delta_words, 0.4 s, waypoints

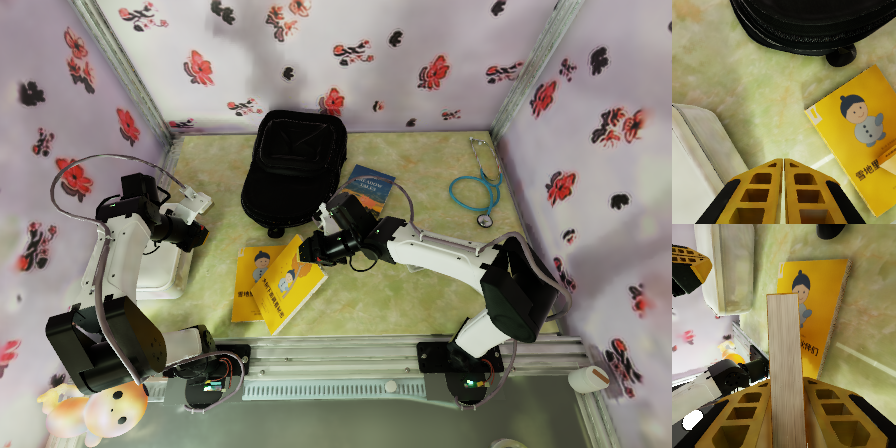R -73 708 320, -79 61 -3, 60 78 19, 15. L -332 711 387, 26 89 37, 86 -4 -51, 0. Camera 846, 0 86 51, 100 0 0

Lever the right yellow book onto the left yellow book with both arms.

R left 65 up 12 away 21 tipaway 4 cw 8 tipleft 10 close 15 L left 6 up 22 away 11 tipaway 3 cw 3
